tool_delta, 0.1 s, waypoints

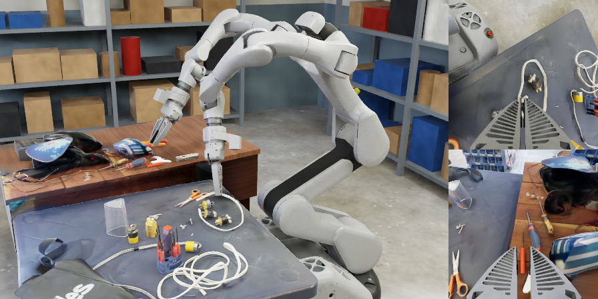R -286 681 1967, -47 82 -32, -55 1 83, 24. L -21 775 1674, 6 90 -43, -22 -41 -89, 5. Camera 864, 0 34 94, 100 0 0

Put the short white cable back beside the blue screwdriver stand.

R501500500500499500501 L511545484501500498495
